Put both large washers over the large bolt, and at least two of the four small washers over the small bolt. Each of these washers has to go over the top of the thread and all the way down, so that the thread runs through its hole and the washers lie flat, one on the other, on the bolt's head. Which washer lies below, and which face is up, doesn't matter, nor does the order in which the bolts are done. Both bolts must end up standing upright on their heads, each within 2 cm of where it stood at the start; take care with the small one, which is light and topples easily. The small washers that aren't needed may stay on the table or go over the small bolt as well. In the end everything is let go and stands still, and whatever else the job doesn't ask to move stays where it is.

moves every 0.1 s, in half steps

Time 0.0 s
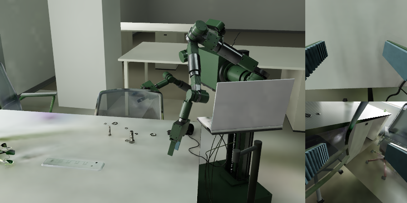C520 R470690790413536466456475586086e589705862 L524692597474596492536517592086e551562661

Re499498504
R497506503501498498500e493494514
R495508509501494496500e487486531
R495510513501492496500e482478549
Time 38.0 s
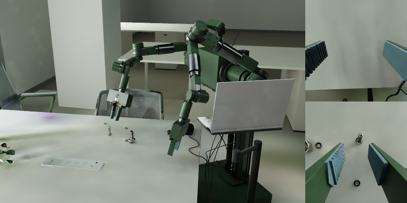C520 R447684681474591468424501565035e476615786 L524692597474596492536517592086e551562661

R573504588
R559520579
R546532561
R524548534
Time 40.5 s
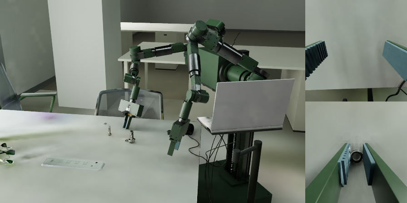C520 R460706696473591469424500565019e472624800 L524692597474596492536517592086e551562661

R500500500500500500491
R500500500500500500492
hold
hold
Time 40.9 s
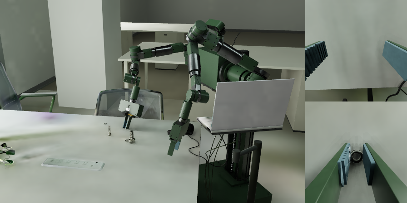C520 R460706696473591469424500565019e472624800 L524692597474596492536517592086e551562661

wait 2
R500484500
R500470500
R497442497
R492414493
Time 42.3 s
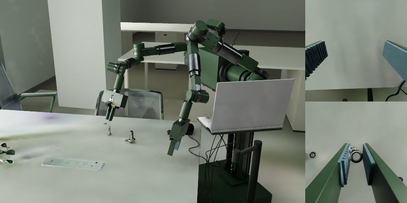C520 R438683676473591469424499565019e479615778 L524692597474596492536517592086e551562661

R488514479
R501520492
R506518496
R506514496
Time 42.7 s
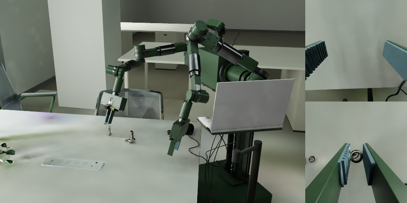C520 R437687672473591469424500565019e480617775 L524692597474596492536517592086e551562661

R503508497
hold
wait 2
R495502507
R492504512
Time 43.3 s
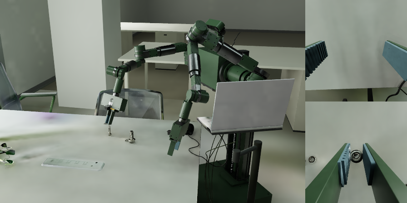C520 R437688672473591469424500565019e480618774 L524692597474596492536517592086e551562661

R495504507
hold
R503500497
R504502495
R506502494
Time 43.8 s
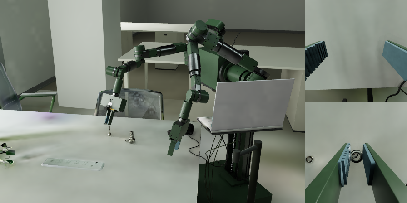C520 R437688673473591469424500565019e480618775 L524692597474596492536517592086e551562661

R506502496
R503502497
hold
hold
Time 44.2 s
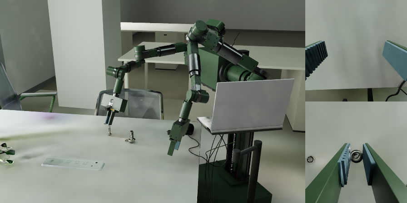C520 R437688672473591469424500565019e480618775 L524692597474596492536517592086e551562661

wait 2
R500506500
R500512500
R500514500
R500514500
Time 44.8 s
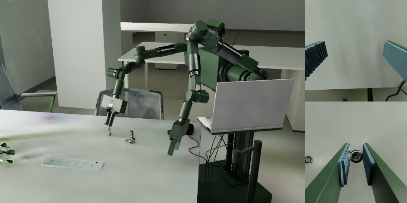C520 R437691672473591469424500565019e480619774 L524692597474596492536517592086e551562661

R500508500
hold
hold
hold
R500512500
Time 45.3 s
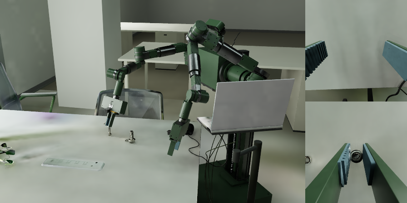C520 R437692672473591469424500565019e480620774 L524692597474596492536517592086e551562661

R500526500
R500538500
R500544500
R502534501
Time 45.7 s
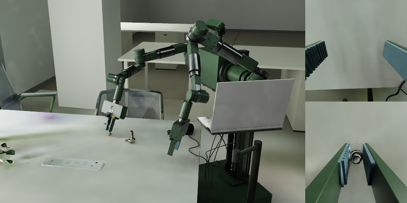C520 R437699672473591469424500565019e481624774 L524692597474596492536517592086e551562661

R501524503
R500510500500500500517
R500504500500500500517
R500500500500500500507
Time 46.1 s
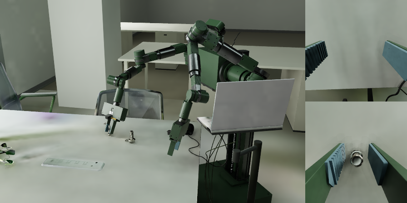C520 R438702672473591469424500565035e481626774 L524692597474596492536517592086e551562661

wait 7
R500488500
R500478500
R499454502
R498430499
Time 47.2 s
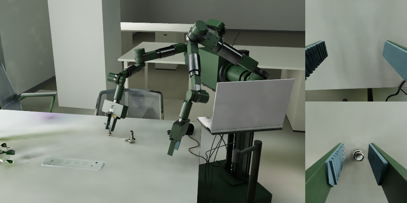C520 R438696672473591469424500565035e481622774 L524692597474596492536517592086e551562661

R500416500
R502414505
R515428522500500500525
R531444539500500500525
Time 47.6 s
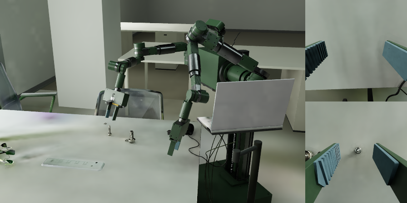C520 R441679675474591469424500565055e479613779 L524692597474596492536517592086e551562661

R539456552499500502510
R545460559
R537470551
R527476542
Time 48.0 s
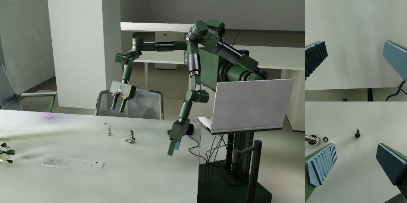C520 R449672684473591468424500565060e475608790 L524692597474596492536517592086e551562661

R520484528
R511488517
R503494510
R501498503
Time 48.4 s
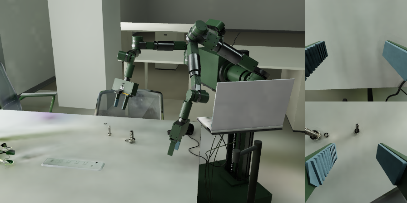C520 R453670689473591468424500565060e474606795 L524692597474596492536517592086e551562661

hold
hold
hold
hold
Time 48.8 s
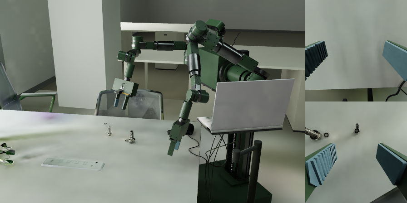C520 R453670689473591468424500565060e474606795 L524692597474596492536517592086e551562661

hold
hold
hold
hold
